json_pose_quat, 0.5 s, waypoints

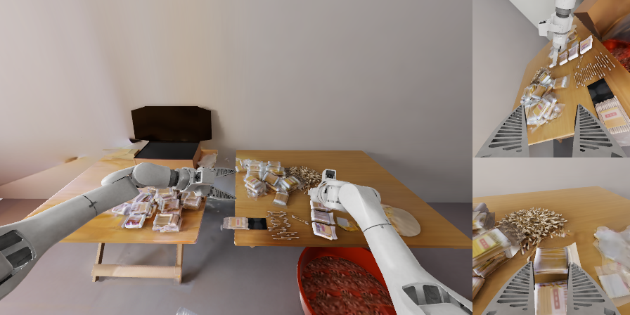R 731 -352 40, 74 -22 -64, -28 -96 1, 64. L 652 44 160, 45 -77 -45, -71 0 -71, 95. Base. Camera 42 27 634, 87 1 -50, 0 -100 0
{"right": {"position": [0.731, -0.352, 0.040], "rotation": [0.064, 0.896, -0.129, 0.420], "gripper": 0.064}, "left": {"position": [0.652, 0.044, 0.160], "rotation": [0.034, 0.475, -0.707, 0.522], "gripper": 0.095}, "base": [0.000, 0.000, 0.000]}

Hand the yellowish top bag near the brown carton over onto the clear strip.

{"right": {"position": [0.734, -0.362, 0.033], "gripper": 0.048}, "left": {"rotation": [0.033, 0.475, -0.706, 0.524], "gripper": 0.096}, "base": [-0.001, 0.000, 0.000]}
